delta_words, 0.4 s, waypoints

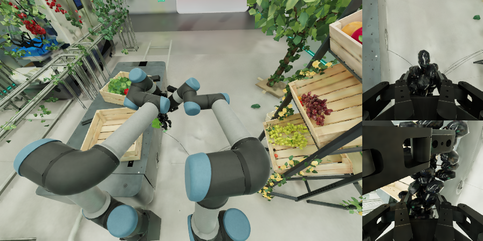R -140 641 624, -67 74 5, 72 63 30, 38. L -145 613 710, 27 88 40, 96 -23 -15, 39. Camera 978, -2 76 65, 100 3 0

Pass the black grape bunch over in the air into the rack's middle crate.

R left 1 up 2 near 1 tipaway 0 close 38 L right 1 up 1 near 1 open 45
